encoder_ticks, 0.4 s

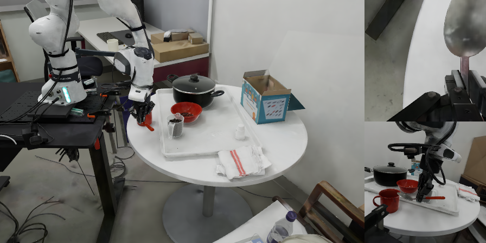R joints -14 21 -7 -148 19 159 15, 359 -136 94, -12 14 -98, 79 61 -1, 12. Camera 570 -1215 767, -2 85 -53, 100 3 1
1890,2283,1972,362,2265,3856,2213,12

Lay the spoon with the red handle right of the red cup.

1826,2404,2032,420,2354,3907,2205,0
